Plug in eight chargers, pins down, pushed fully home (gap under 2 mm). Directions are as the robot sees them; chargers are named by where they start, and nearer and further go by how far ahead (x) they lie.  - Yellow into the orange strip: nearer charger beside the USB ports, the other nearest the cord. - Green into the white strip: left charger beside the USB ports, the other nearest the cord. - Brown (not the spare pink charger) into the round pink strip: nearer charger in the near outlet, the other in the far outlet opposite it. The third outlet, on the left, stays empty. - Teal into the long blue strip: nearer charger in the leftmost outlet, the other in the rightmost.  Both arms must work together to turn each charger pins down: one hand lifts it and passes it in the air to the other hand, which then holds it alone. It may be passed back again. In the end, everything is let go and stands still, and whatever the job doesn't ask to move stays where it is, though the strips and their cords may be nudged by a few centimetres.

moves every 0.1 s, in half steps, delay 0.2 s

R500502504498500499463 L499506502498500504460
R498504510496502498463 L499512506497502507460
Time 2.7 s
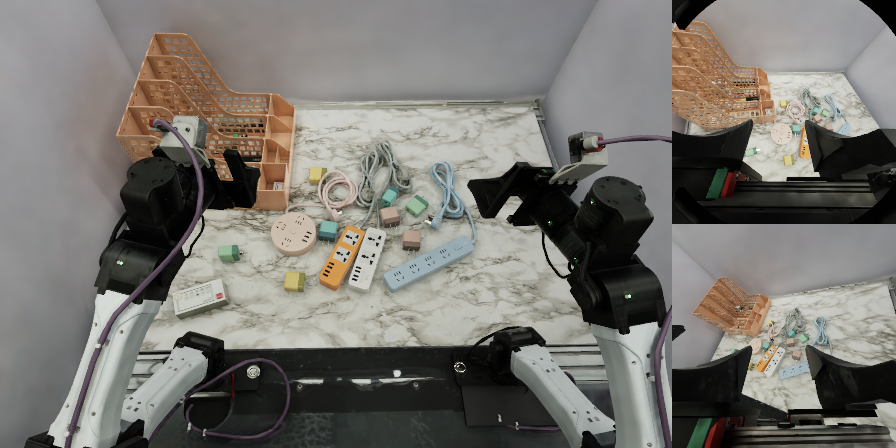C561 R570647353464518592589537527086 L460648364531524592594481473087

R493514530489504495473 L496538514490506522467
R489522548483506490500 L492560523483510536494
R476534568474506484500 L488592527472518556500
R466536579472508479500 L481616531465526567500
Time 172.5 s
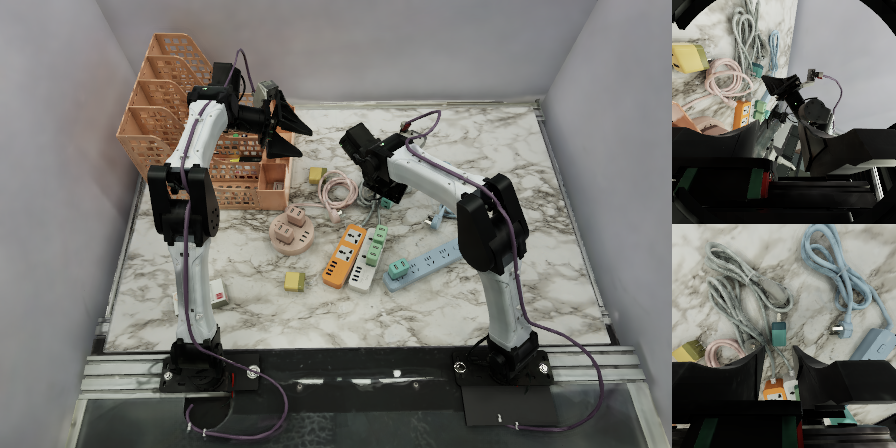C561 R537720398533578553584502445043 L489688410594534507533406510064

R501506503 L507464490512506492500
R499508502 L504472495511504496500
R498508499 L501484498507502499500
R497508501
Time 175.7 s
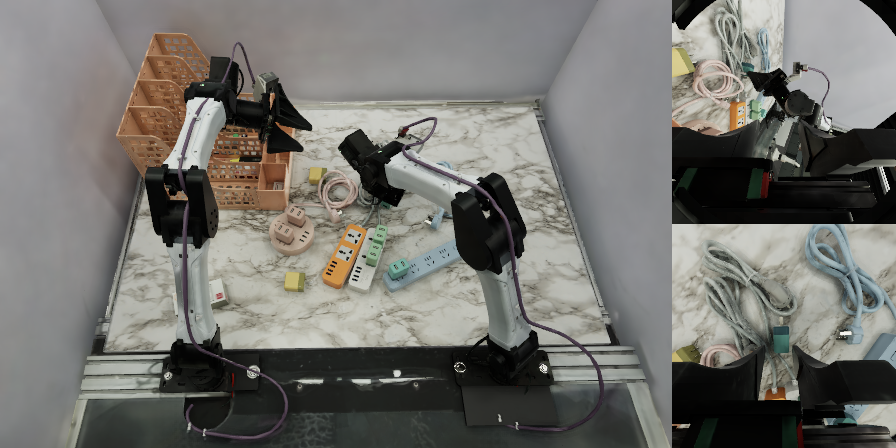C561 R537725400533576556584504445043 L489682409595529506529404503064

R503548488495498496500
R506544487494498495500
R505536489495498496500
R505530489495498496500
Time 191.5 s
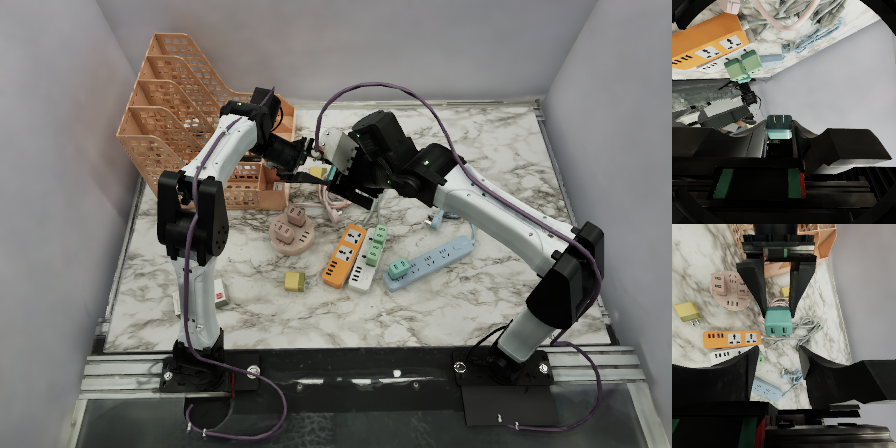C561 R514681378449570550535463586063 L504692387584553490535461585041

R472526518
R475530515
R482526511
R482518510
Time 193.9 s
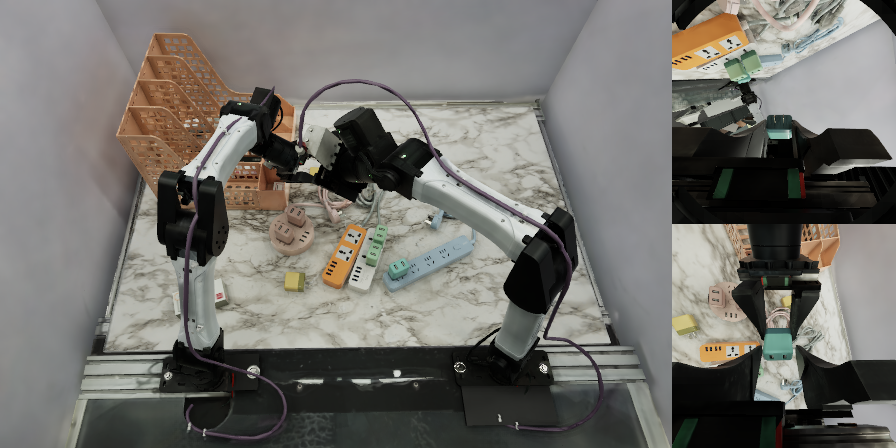C561 R507685383448570549534464587047 L504692387584553490535460585041

R502500501500500500460
R502502501500500500460
R502502501
hold
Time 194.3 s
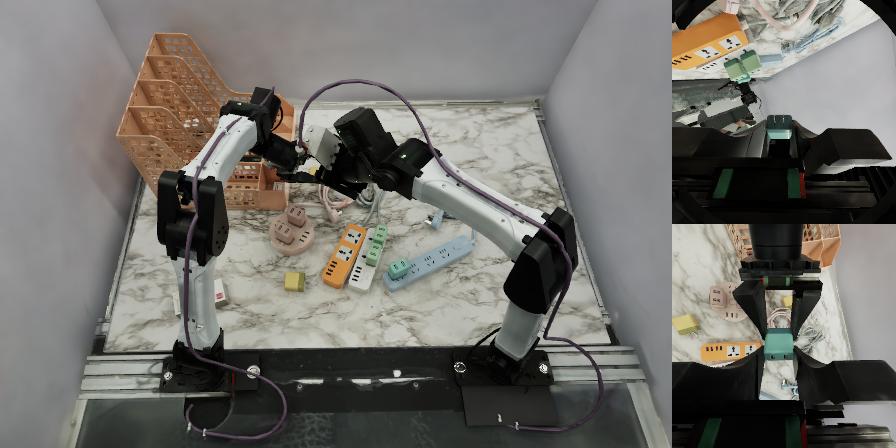C561 R507685383448570549534465587041 L504692387584553490535460585041

L501500498499500502518
L500500500499500502518
L500500500497500501517
hold
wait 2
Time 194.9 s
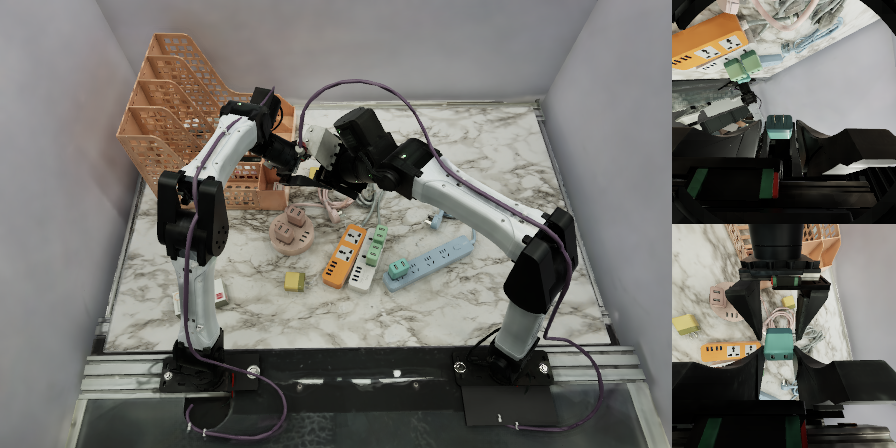C561 R507686383448570549534465587041 L504692387584553490535461585057

hold
hold
hold
R508502501498502499490 L493498501
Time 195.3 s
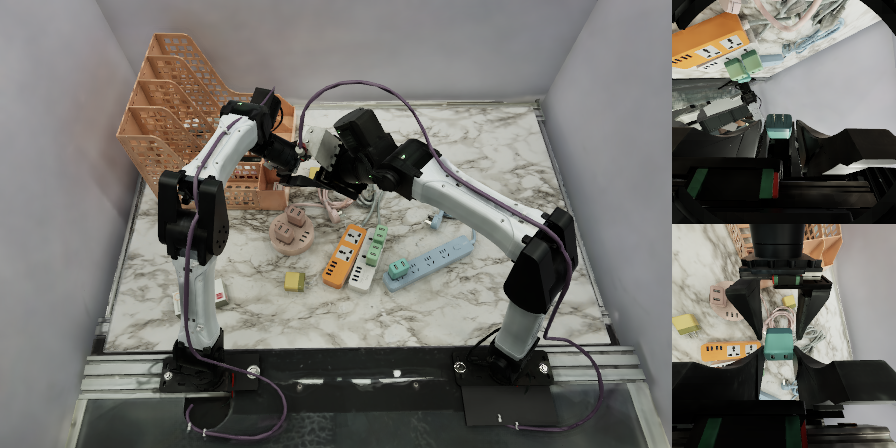C561 R507686383448570548534465587041 L504692387584553490535461585057

R517506501495504498490 L485496504
R548524502485514493490 L459486512504502500500
R576542502475522488490 L437478517510504498500
R623564495460538482490 L430458510538516493500
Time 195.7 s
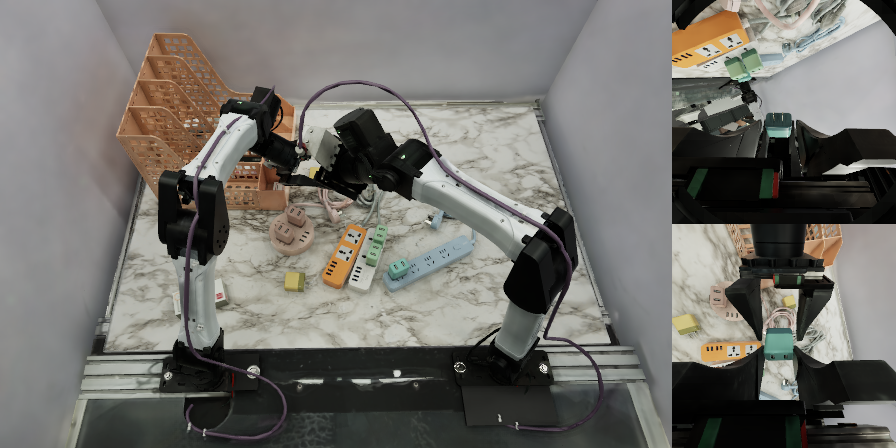C561 R507686383448570548534465587041 L504691387584553489536461585057

R654576485449548477490 L433442493564528490500
R671580462441554475490 L451430473587542487493
R678576443437558474490 L464416464603548486493
R676564422433560474490 L467404461615552484494
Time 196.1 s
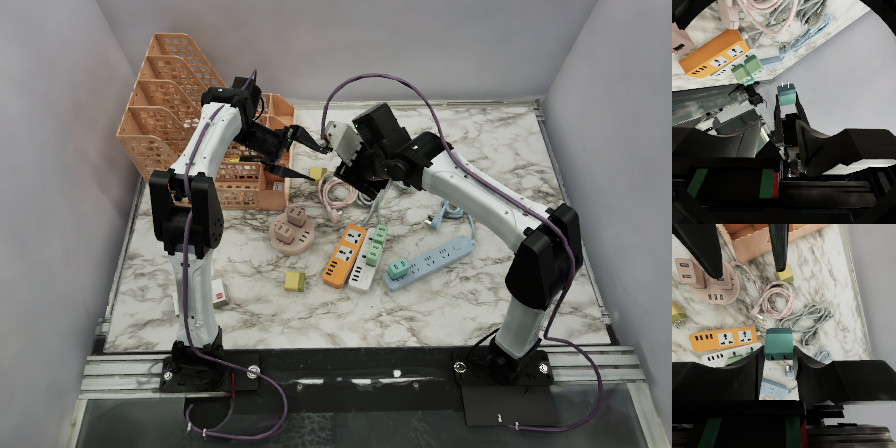C561 R525696386463582544549477584041 L494687390584553492542444571056

R672552407432562476490 L464394464624552484500
R664536390431564477490 L464396468627550487500
R660532375431566477490 L465406471626550489500
R633524376437558480490 L471420476613544492500
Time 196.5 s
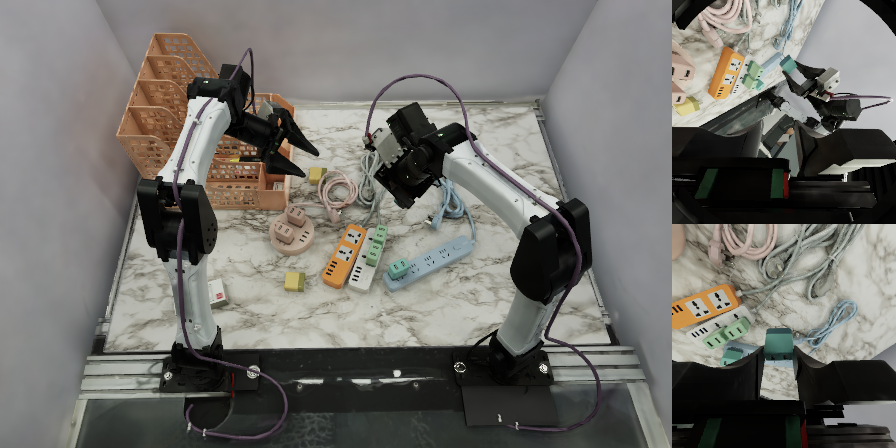C561 R550706379483595526572493569041 L491675387587550498549416523051

R609516382444552483490 L474428479604538494500
R566514409461532489490 L480444486579528496500
R535516433473518492490 L483454490561520497500
R513512451483508494490 L487466494541512497500
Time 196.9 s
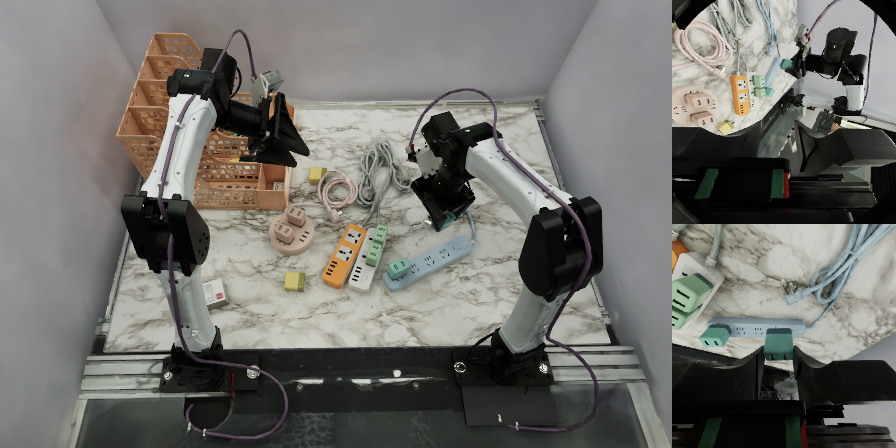C561 R567711368495600505588502548041 L488666384588548502547415474051

R506508463488504497490 L490474498526506496500
R503508469491502496490 L491474496520502496500
R501510474493500497490 L493472497515500496500
R499508478495498498490 L493472497513500495500
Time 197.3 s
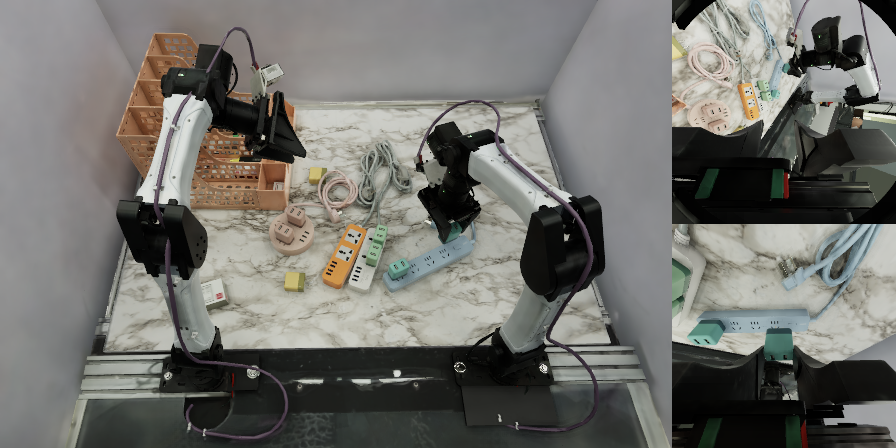C561 R569715364496600500589503545041 L488665384588547503545419462051

R498504479495498498490 L493474497512500497500
R498500479495498498490 L496482498510500498500
R499496478495498498490 L500492500
R499494478493498497490
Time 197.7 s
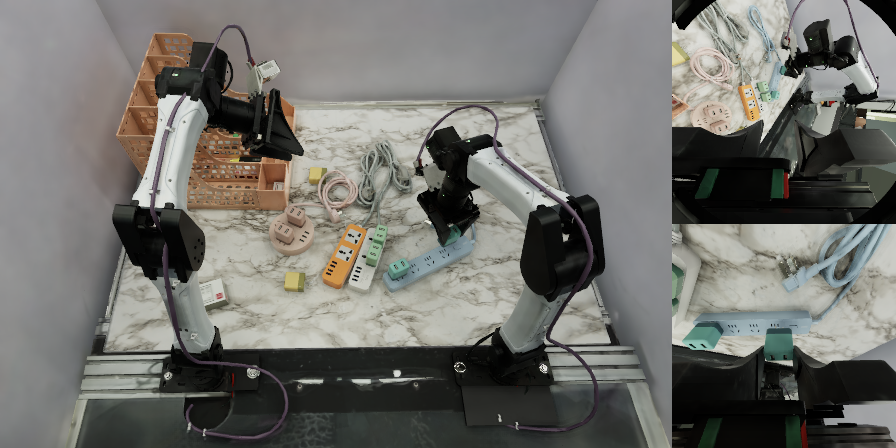C561 R568717364496600501589503545041 L487662383589546506544420458051

R500492476493498497490 L500504504
R500490476493498497490 L501506503
R500490476493498497490 L501506503
R502490477493498497490 L501506503
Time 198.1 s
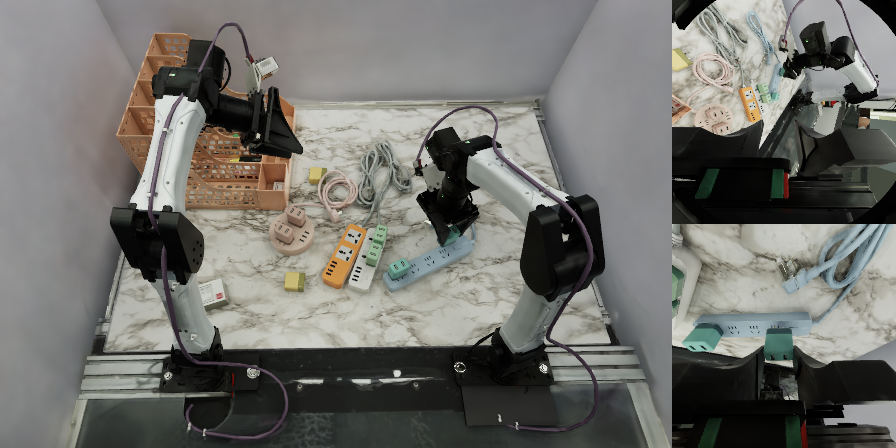C561 R568718364496600501589503545041 L487661383589545506543421456051

R505490480493500497490 L502506501
R506492483 L502506501
R505494489 L501506503
R503496497 L502506501
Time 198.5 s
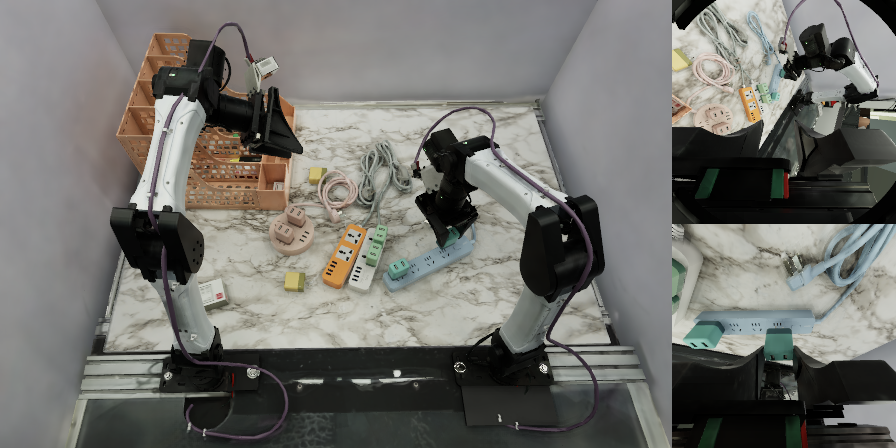C561 R568717362497600499589503546041 L487661383589545506543421456051

L500506500
R500498504 L500506500
R500498504 L500504500
R499498506 L500504500
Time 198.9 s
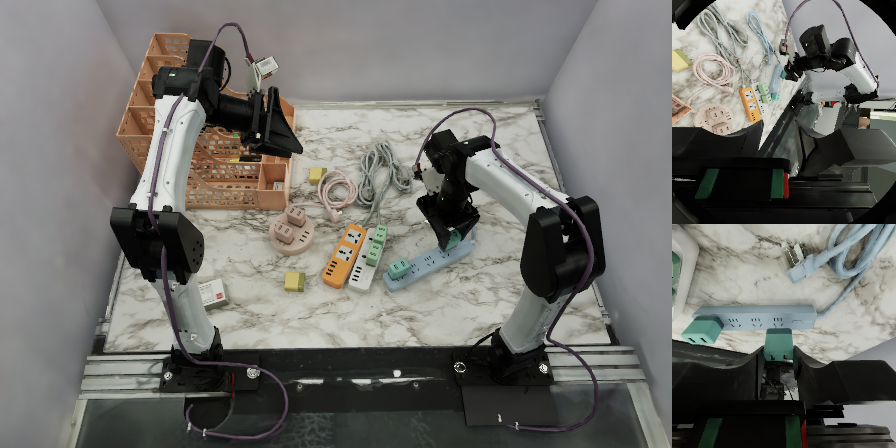C561 R568716361497600497589504545041 L487661383589545507543421456051

R499500506 L502504501
R499500506 L500504500
R499500506 L500504500
R499498506 L500504500
R498500505 L500504500
R498500504 L500504500
L500504500
L500504500
hold
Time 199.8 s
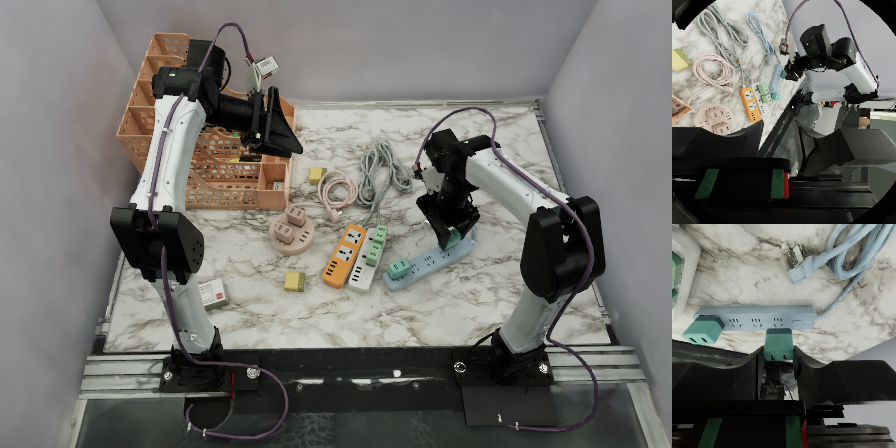C561 R568716361497600498589504545041 L487661383589545506543421457051

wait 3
R497504501
R496508500
R496514498
R496518498
R497520497
R499522493
R501524489
R501522489
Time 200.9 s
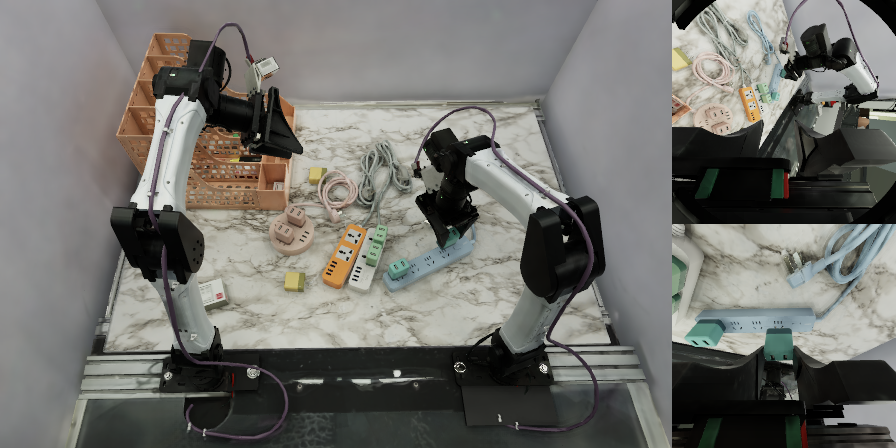C561 R568717362497600499589503545041 L487661383589545506543421457051

R501520489
R501516489
R501516489
R503516488495500498490
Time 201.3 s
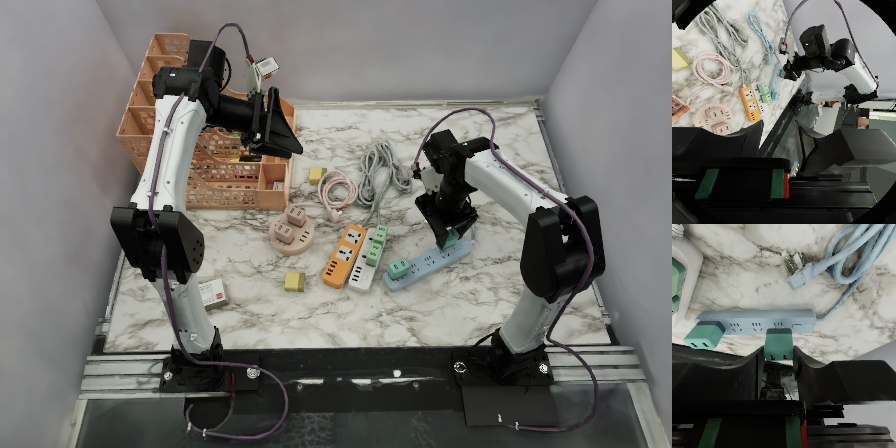C561 R567717362496600500589503545041 L487661383589545506543421457051

R503516488
R502514490
R501510494
R499506497
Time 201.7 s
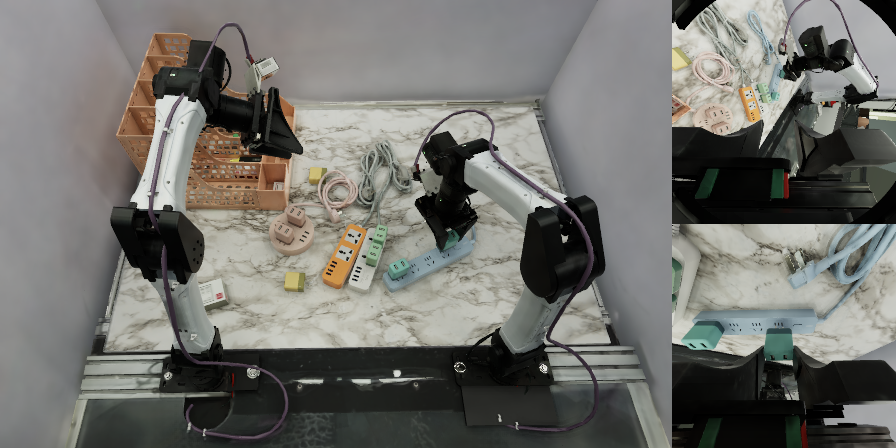C561 R568719361497600498589504545041 L487661383589545506543421457051

R500504500
hold
hold
hold
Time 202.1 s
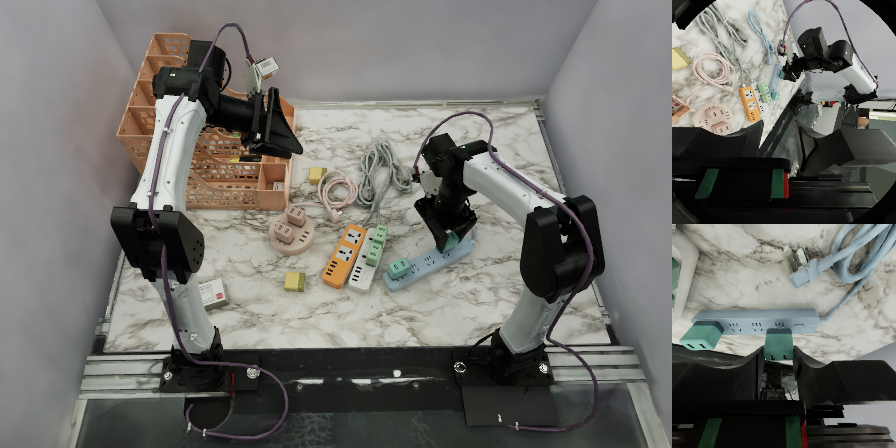C561 R567719361497600498589504545041 L487661383589545506543421457051

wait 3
R500500500
R500502500
R500504500
R500506500
R500508500
R501510498
R501514498
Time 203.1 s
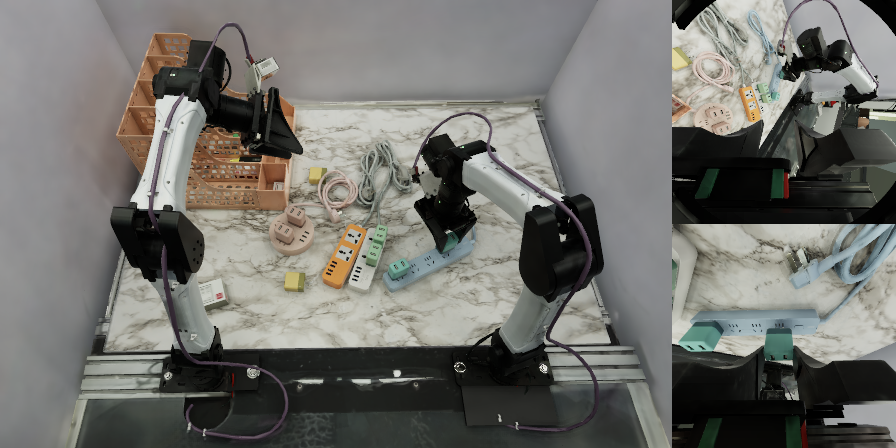C561 R567720361497600498589504545041 L487661383589546506544421457051

R501514498
R501518498
R501520498
R501526498
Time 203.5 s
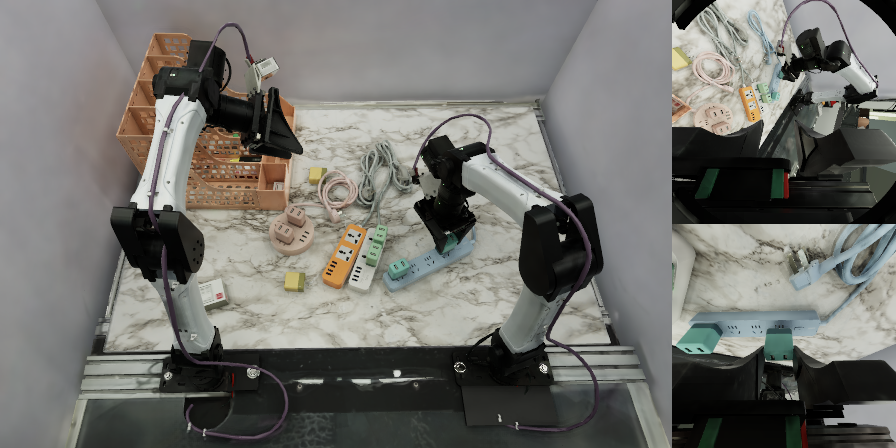C561 R567721361497600498589504545041 L487661383589546506544421457051

R500528500
R500530500
R500534500
R500542500
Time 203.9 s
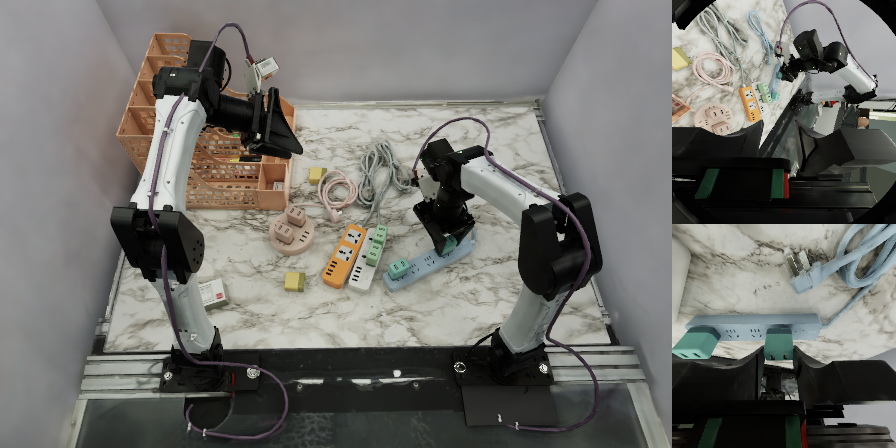C561 R567723361497600498589504545041 L487661383589546506544421457051

R501548498
R500548500
R501554498
R500500500500500500490
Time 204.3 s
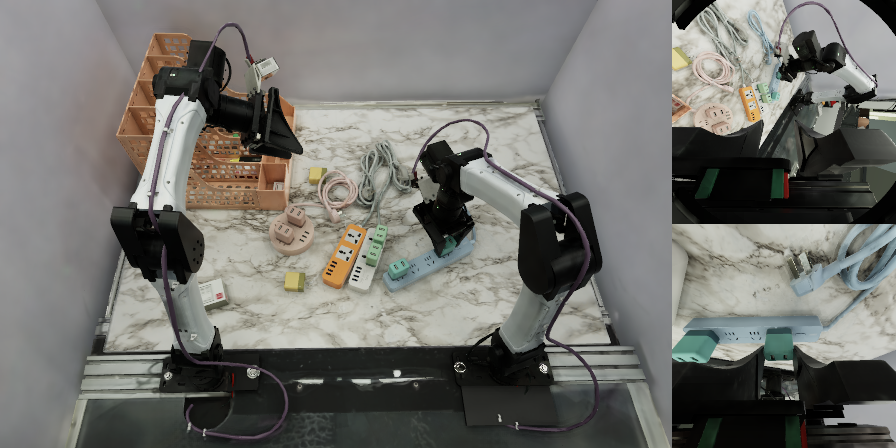C561 R567724361497600498589503545041 L487661383589546506544421457051

hold
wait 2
R500502500500500500514
R500502500500500500514
R500502500500500500513
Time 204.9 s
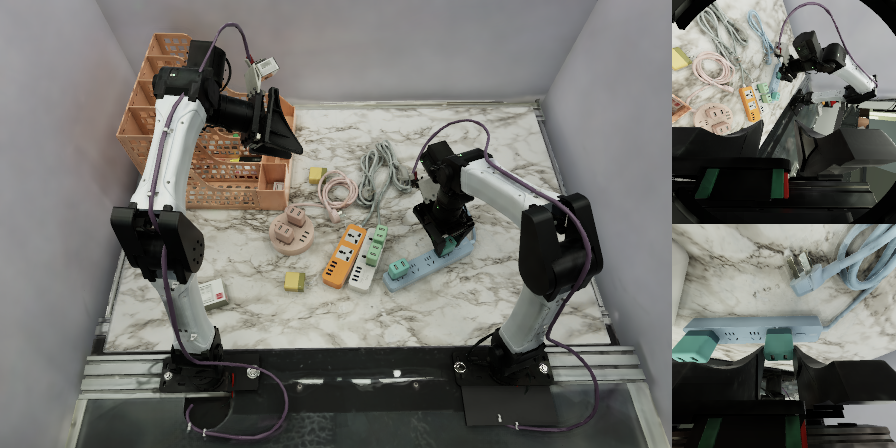C561 R567724361497600499589503545041 L487661383589546506544421457051

hold
hold
hold
hold
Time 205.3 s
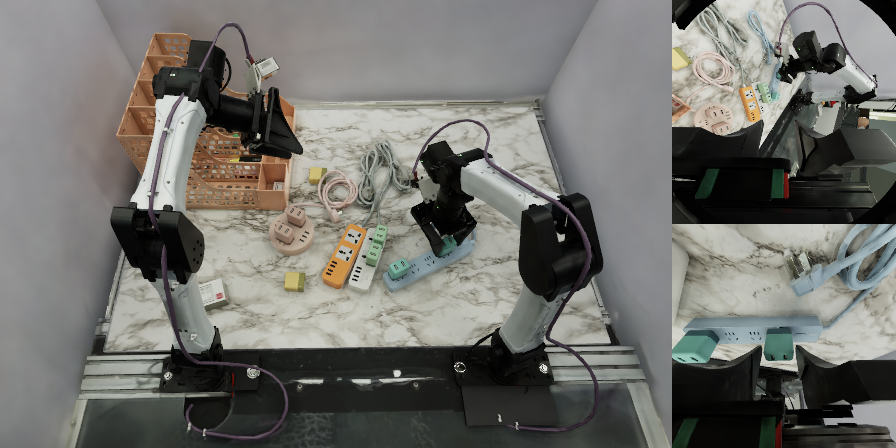C561 R567724361497600499589503545054 L487661383589546506544421457051

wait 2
R500494500
R500486500
R497460501
R492432503502498501500
R448422518507482508500
R407424526514466513500
R368440519516452518500
R351458513515444520500
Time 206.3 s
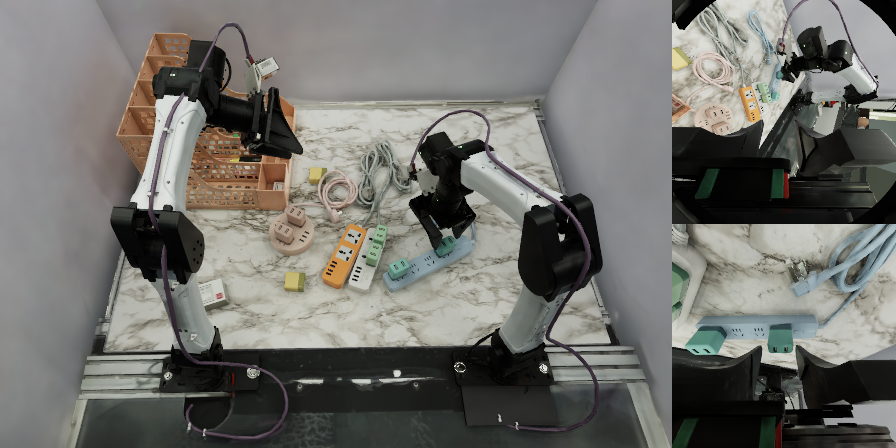C561 R564718364495600502588503548054 L487661383589546506544421457051

R345474502514442522500
R342480498515442525500
R338484494518444528500
R330484493520444533500
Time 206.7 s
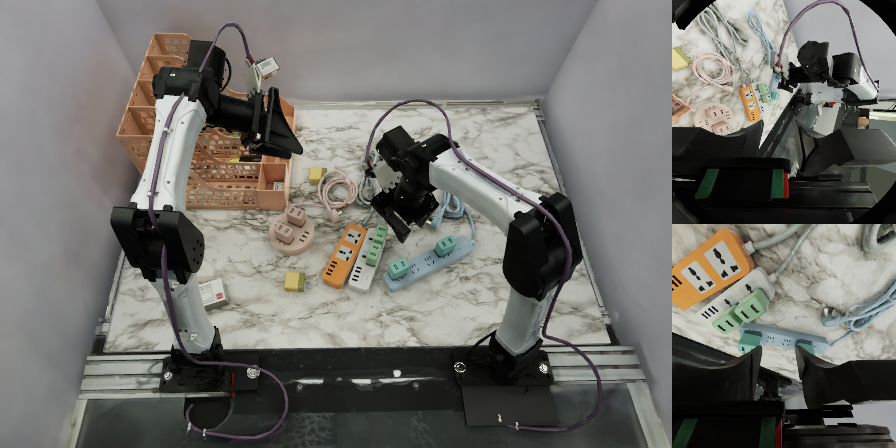C561 R539713364485599507569505572054 L487661383589546506544421457051

R328492483520444533500
R325496475519444535500
R326502462518444537500
R327504454520444538500
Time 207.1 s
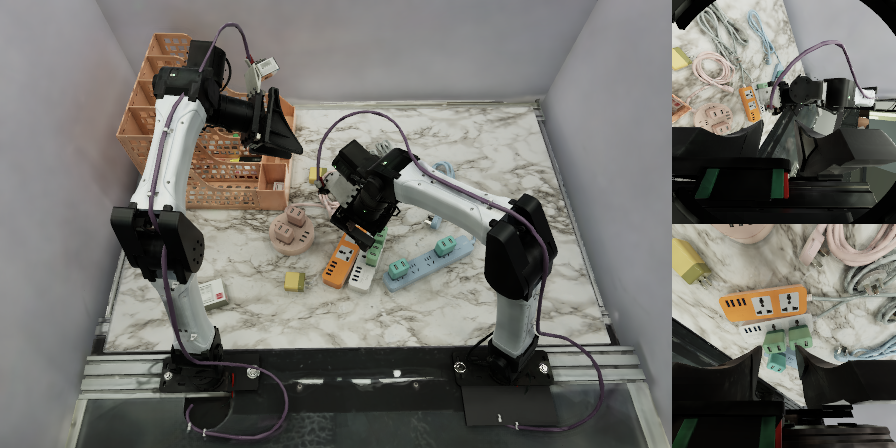C561 R519714360474596507549507587054 L487661383589546506544421457051

R333504446519446540500
R337504439517448539500
R367516450515458535500
R396528463511466529500
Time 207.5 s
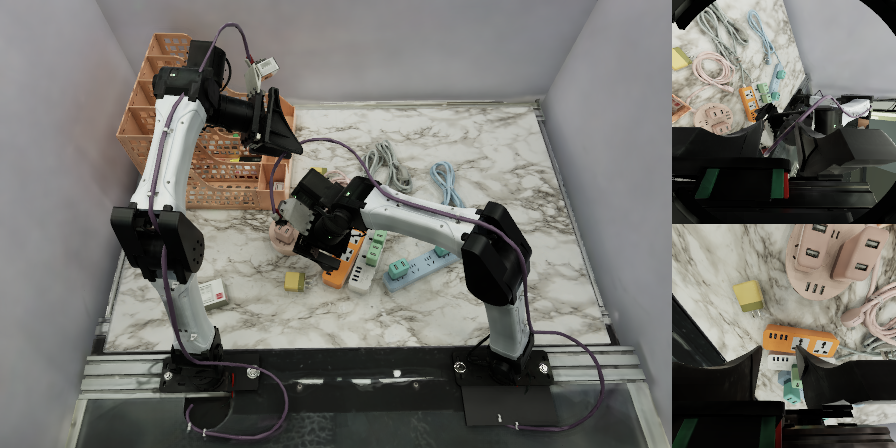C561 R494719349460591503520505598054 L487661383589546506544421457051

R433524487509480524500
R461520504505488518500
R473506507505492513500
R477494507503494512500
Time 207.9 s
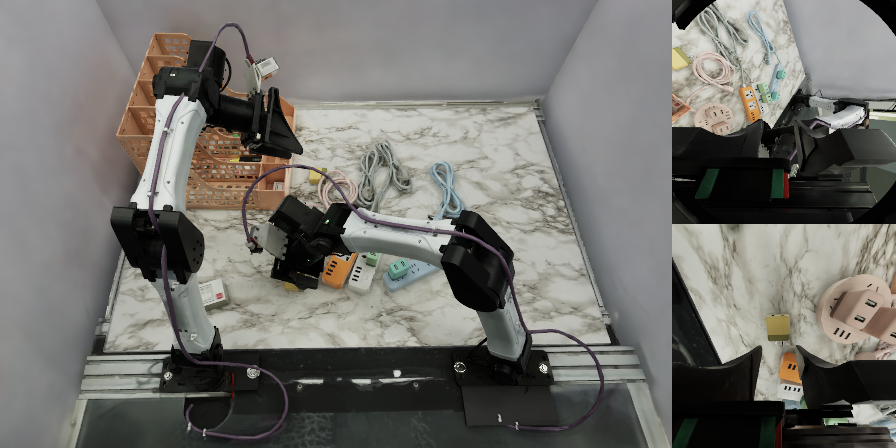C561 R485725343453588501508504600054 L487661383589546506544421457051

R480490506504494511500
R482492505502494510500
R485492504502494510500
R486492502501496507500
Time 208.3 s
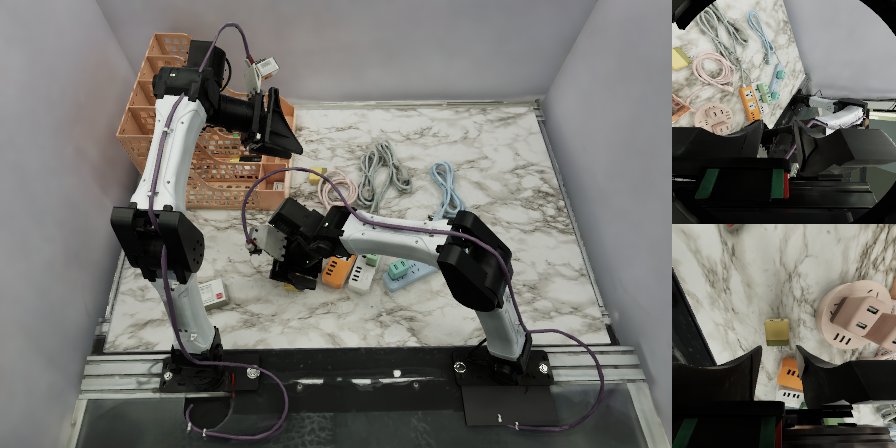C561 R483726344451587501507503600054 L487661383589546506544421457051

R490494502501496507500
R492494503
R495494502
R499496502
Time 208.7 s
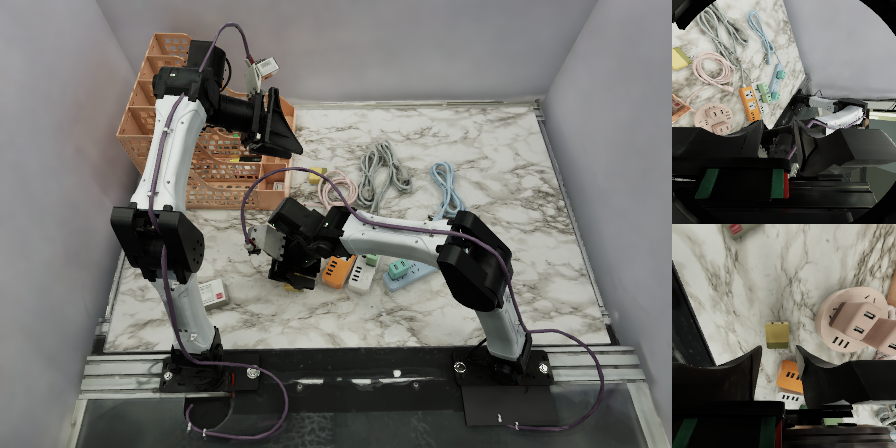C561 R482725344449586501506503600054 L487661383589546506544421457051

R501496503
R503498503
R504498502
hold
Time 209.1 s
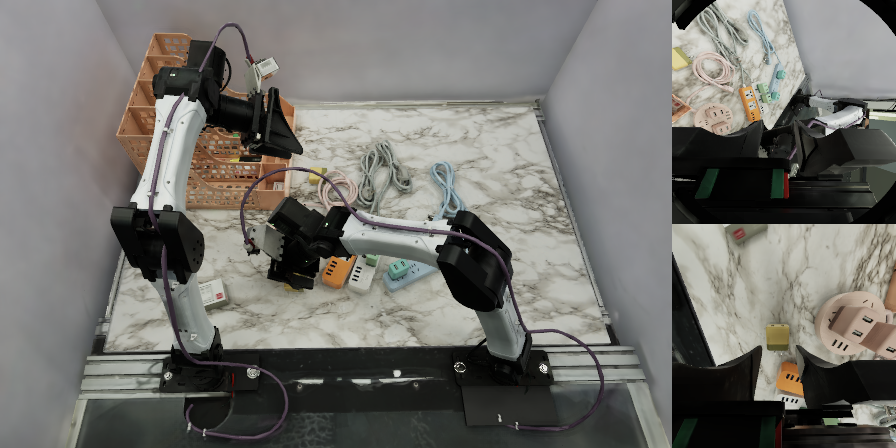C561 R481725344448585500504503600054 L487661383589546506544421457051

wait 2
R499494502
R500496500
R499494502
R499496502
R499496502
R500496500
R500496500
R500496500
R499496502
R498502499
R498506499502502501500
R496520498
R496530498
R496530498
R496532500
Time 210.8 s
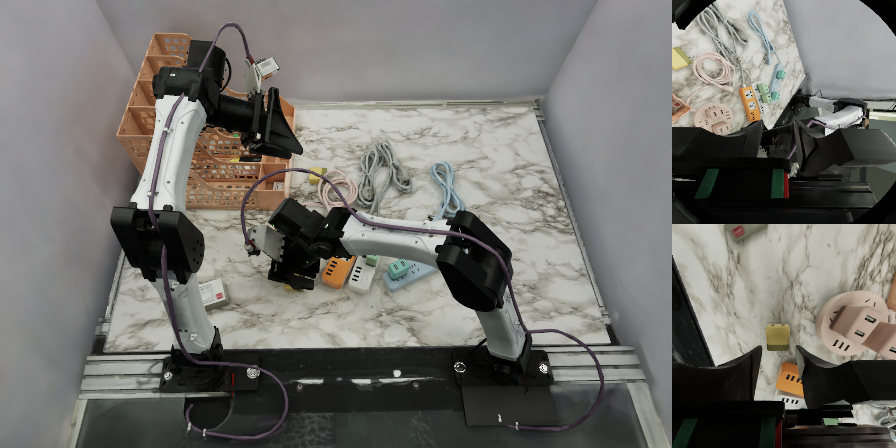C561 R481726344448585500504502600054 L487661383589546506544421457051

R496532500
R496536500
R498540499
R498536499
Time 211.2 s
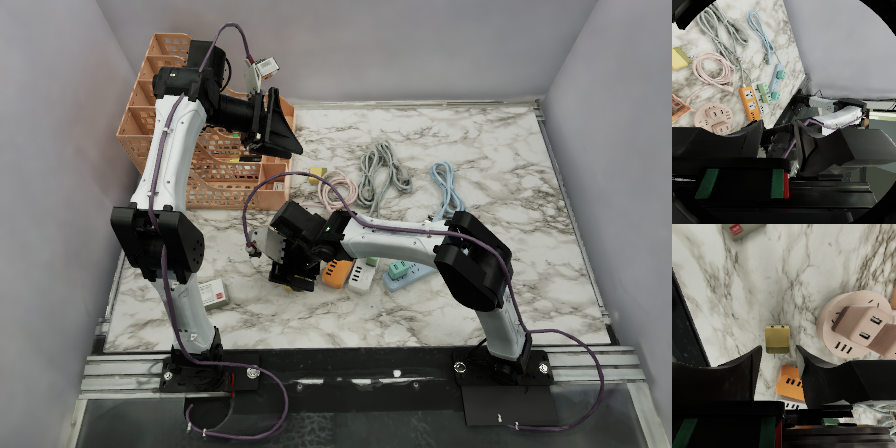C561 R481728344446584501504502600054 L487661383589546506544421457051

R499542497
R502546496498504495500
R502544496498504495500
R502540496498504495500
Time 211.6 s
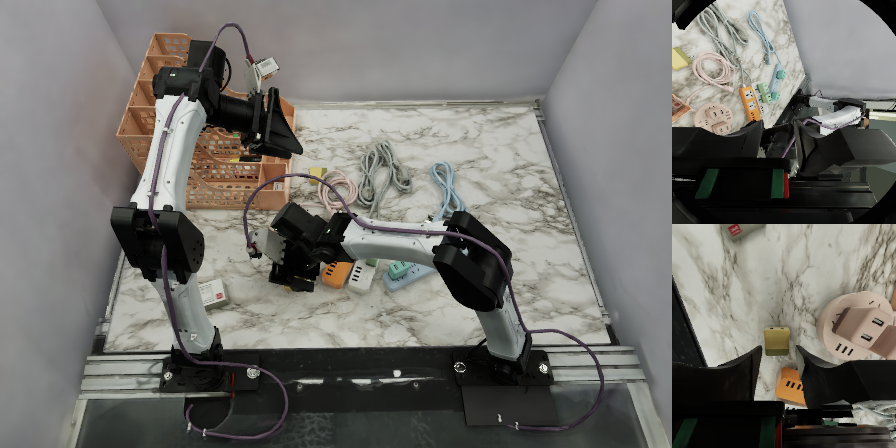C561 R481729344445584501505501600054 L487661383589546506544421457051

R501534498
R501530498
R502530496
R503532497498502495500
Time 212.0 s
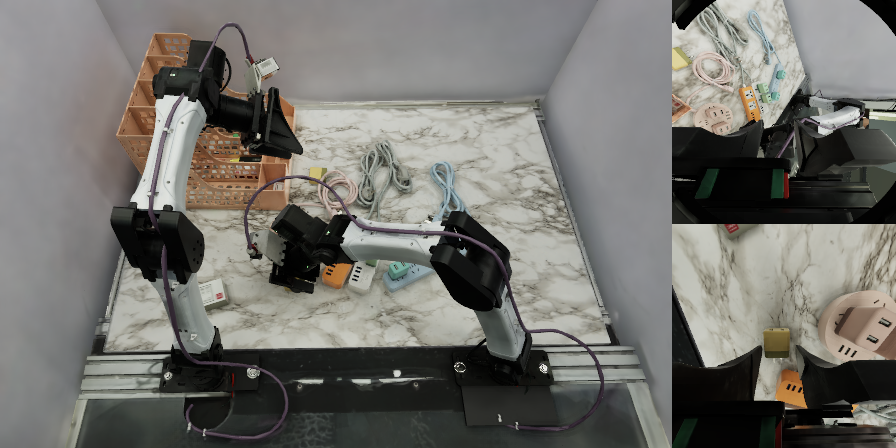C561 R481731344445584501505502600054 L487661383589546506544421457051

R503528497
R503520497
R501506498
R498496499
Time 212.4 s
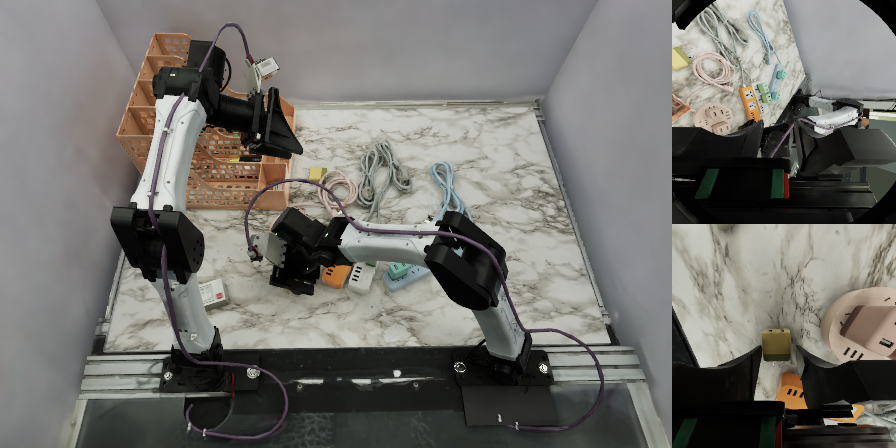C561 R481735344448585501506503600054 L487661383589546506544421457051

R496494498
R499496497
R499496497
R499496497
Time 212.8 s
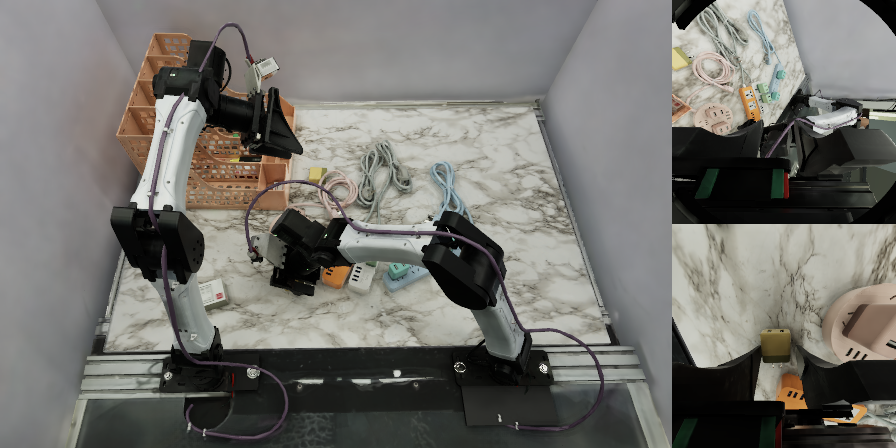C561 R481735344448585501506502600054 L487661383589546506544421457051

R498494499
R498494499
R500494500
R498494499
R500496500
R500496500
R500496500
R500496500
R500496500
R500496500
R500496500
R500496500502500501460
R500496500502500501460
R500496500502500501460
R499496502502500501460
R499496502502500501460
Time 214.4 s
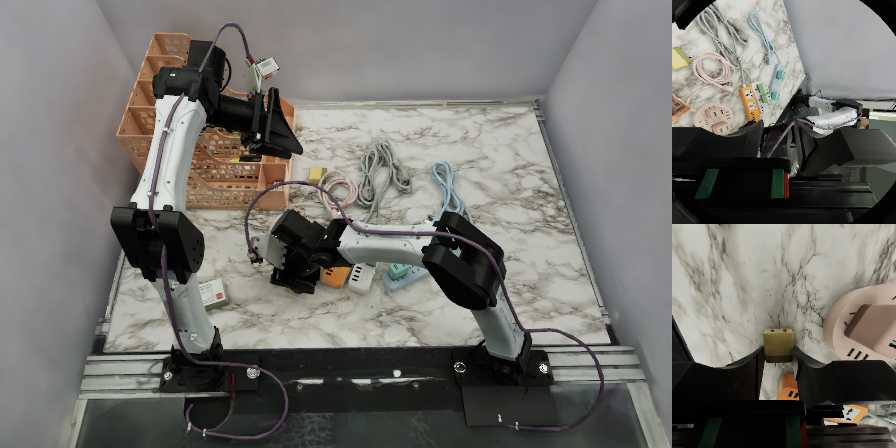C561 R481735344448585501506502600041 L487661383589546506544421457051

R499496502502500501460
hold
R497496501
R497488501
R497480501
R497452501
R497424503
R494392532507500508490 L498508505501502498500
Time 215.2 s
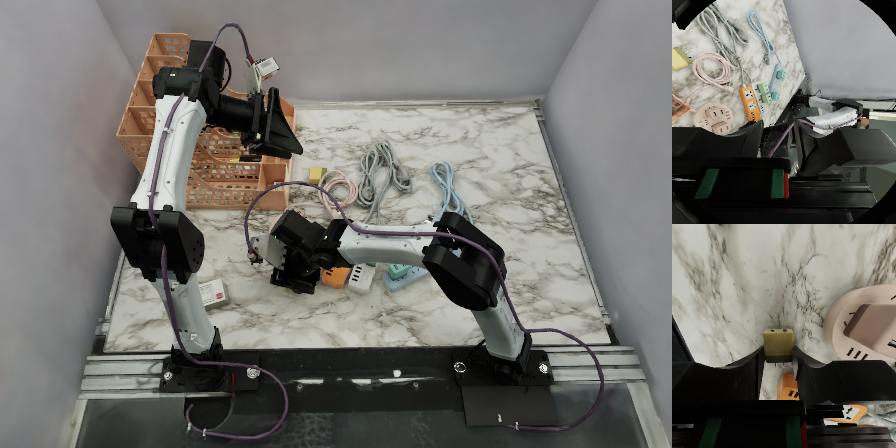C561 R481734343448585502506502600041 L487661383589546506544421457051

R491368564516500518490 L494514508
R501372604528500526490 L483542523506510496500
R512386637537500530490 L472570538511516494500
R525400663543502531490 L455608554518522490500
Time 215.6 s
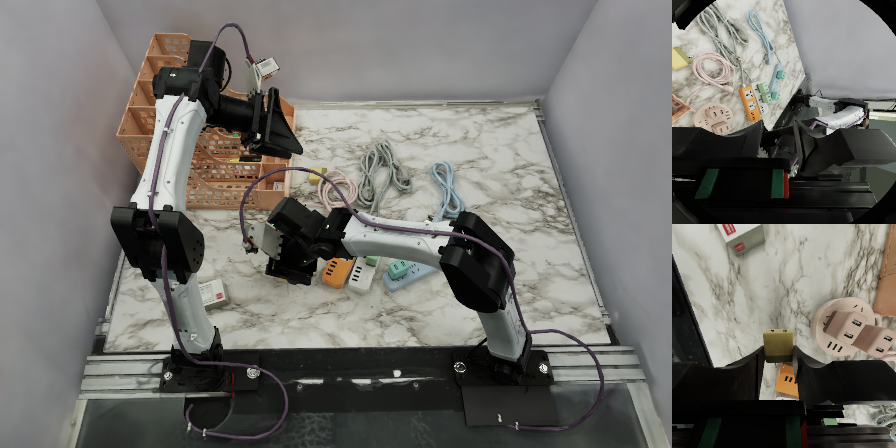C561 R479719347441581506505496600041 L486662383589546506544421456051

R523406671550502534490 L447632559520526485500
R524404658555500534490 L471618544515524482500
R527400649559498534490 L499594530506520481500
R526406626555496529490 L522550510504516482500
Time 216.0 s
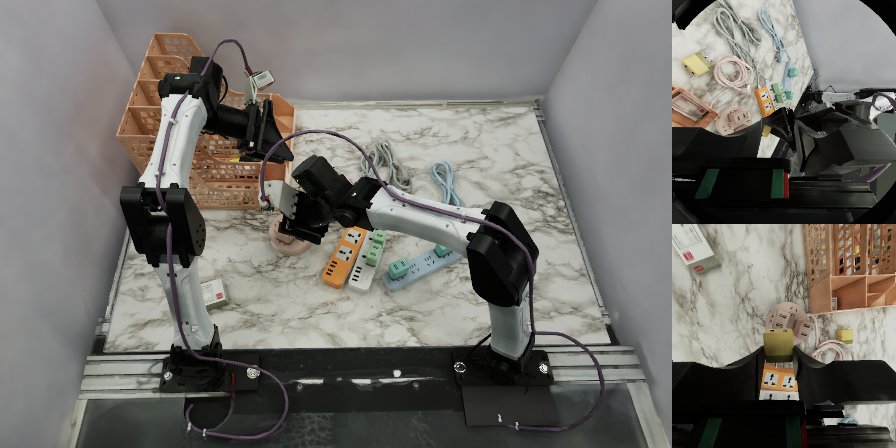C561 R485707371433570525512477597041 L479681393590544500539422451051

R525412610550496525490 L529516504507510485500
R514432579537496519490 L527498499508508488500
R508450554528496515490 L521492498507506490500
R500466533517494510490 L512486499505504489500
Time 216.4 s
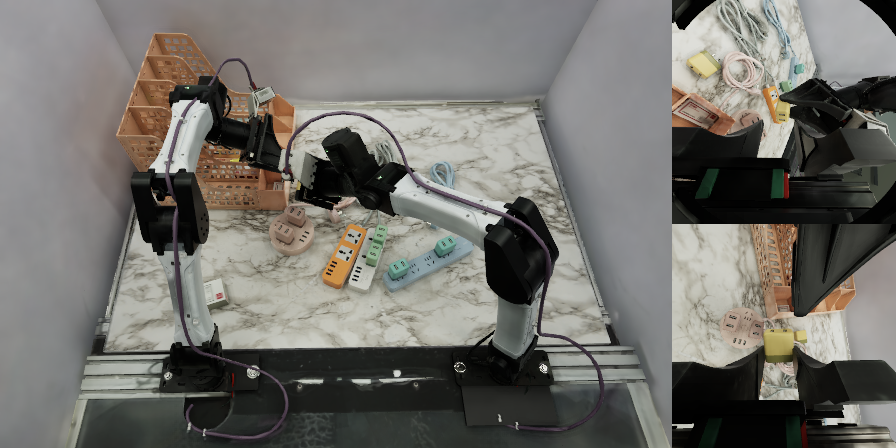C561 R490696387427556540516458589041 L481690394591541496534420450051

R497478521512496508490 L507486499505502489500
R497480516507496508490 L507486499504502491500
R497482516506498507490 L507486499504502491500
R500484515506498507490 L505486498503502493500
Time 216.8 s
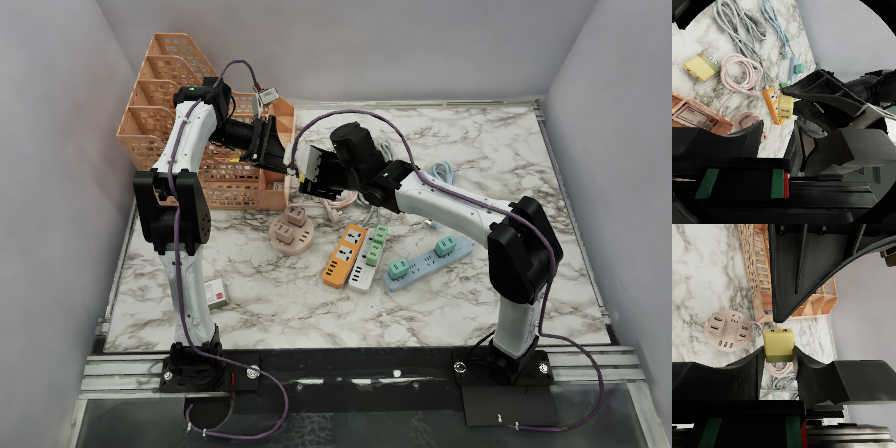C561 R490694389425552542516453587041 L482690394591540495533420449051

R500486515506498507490 L503488497502502495500
R500486513504498506490 L503492499
R500490509 L501494498
R500496504 L500496500
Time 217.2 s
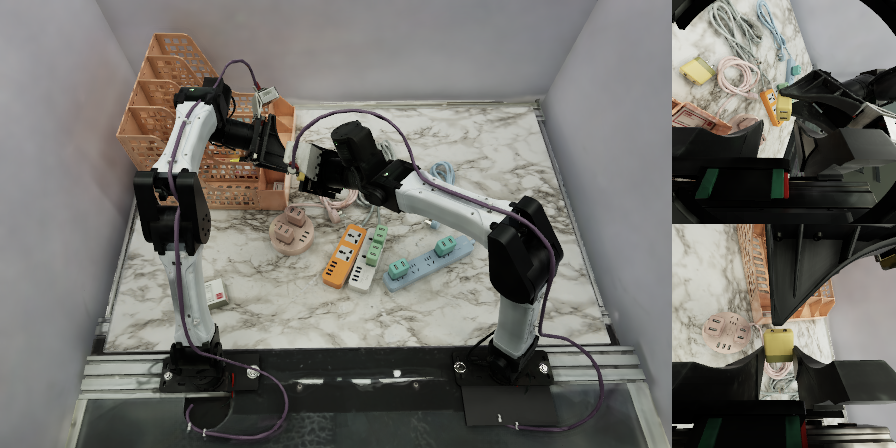C561 R490693390424550542516452586041 L482689394593538495530420449051

hold
hold
hold
hold
